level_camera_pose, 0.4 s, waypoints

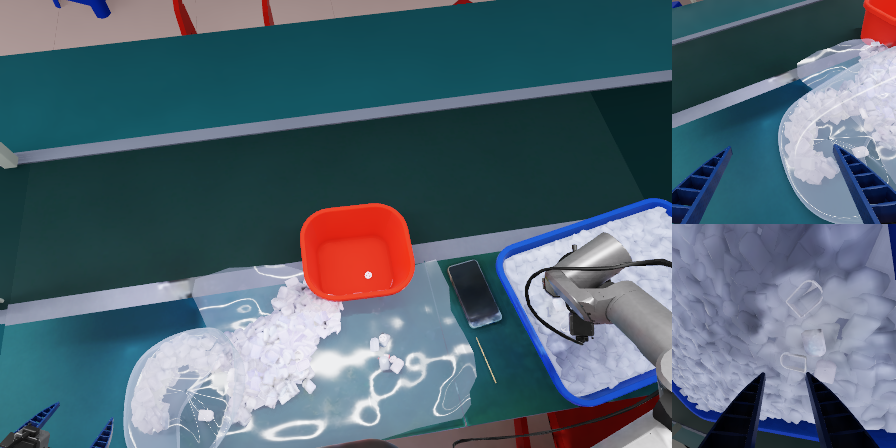R 527 984 303, 39 91 12, -92 38 11, 39. L -465 908 36, 18 57 80, 97 4 -25, 102. Camera 1115, 0 90 43, 100 0 0
R632746326539591512408538511039 L384727259518557580597504475102

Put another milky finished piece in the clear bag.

R622736324536593510408534522040
